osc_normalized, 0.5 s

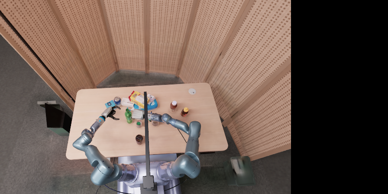R 436 57 169, -6 1 -100, 10 99 0, 35, tips -27 93 112, -45 127 133, -46 75 91, -54 66 71, -70 68 55. L 486 221 166, -7 -92 -39, 100 -7 -1, 85, tips -2 75 134, 10 149 140, 18 75 88, 38 79 89, 57 85 84. Camera -104 -6 1432, 51 -1 -86, -4 -100 -2

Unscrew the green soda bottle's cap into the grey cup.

[-0.006, 0.005, 0.003, 0.002, -0.003, 0.004, 0.15, 0.000, 0.000, 0.000, 0.000, 0.000, 0.000, 0.000, 0.000, 0.000, 0.000, 0.000, 0.000, 0.000, 0.000, 0.000, 0.001, 0.005, -0.002, -0.002, 0.005, 0.003, -0.85, 0.000, 0.000, 0.000, 0.000, 0.000, 0.000, 0.000, 0.000, 0.000, 0.000, 0.000, 0.000, 0.000, 0.000, 0.000]
